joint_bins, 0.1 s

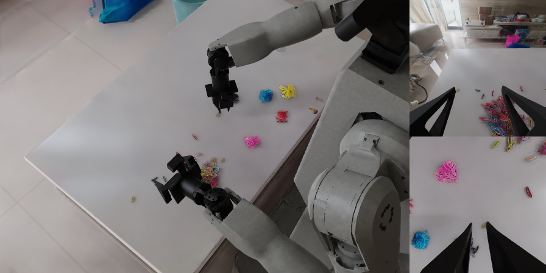R joints -61 -39 91 87 6 3 74, 501 -99 56, -28 14 -95, 64 76 -8, 26. L joints -31 4 2 -126 5 26 0, 446 237 158, 93 -2 -36, -2 -100 2, 89. Camera 21 564 1209, 34 -40 -85, -76 -65 0

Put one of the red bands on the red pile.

126 136 130 122 130 138 131 77 128 128 128 128 128 128 128 253
